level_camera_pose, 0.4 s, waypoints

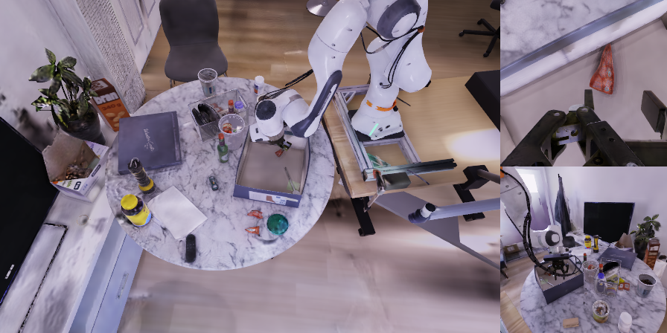R 130 1040 762, 22 94 27, 78 0 -62, 51. Camera 1136, 0 85 53, 100 0 0
R533760441522594527578500438051

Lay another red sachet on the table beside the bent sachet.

R534779446521594527579500439051
